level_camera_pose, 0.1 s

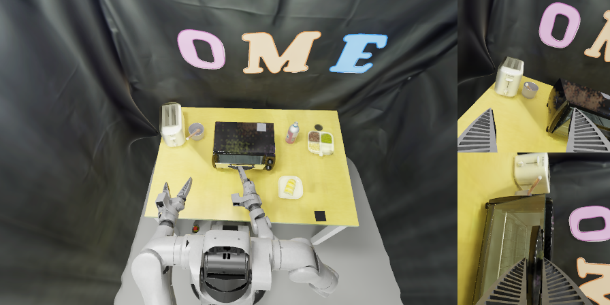R 57 1265 605, -25 21 95, -6 -98 20, 21. L -248 1150 486, 5 36 93, 95 -32 7, 119. Camera 1451, 0 87 49, 100 1 0
R514816401475521595494402520021 L438787371505536593595468507119

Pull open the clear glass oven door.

R514819397475518595495402518015
